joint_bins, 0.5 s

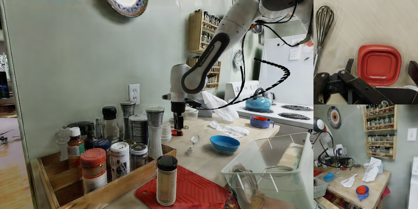R joints 14 29 5 -119 -6 149 -28, 548 195 10, -1 -1 -100, -77 63 0, 86. Camera 54 784 307, 73 -65 -19, -66 -75 1

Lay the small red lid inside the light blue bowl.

128 128 128 128 128 128 128 247
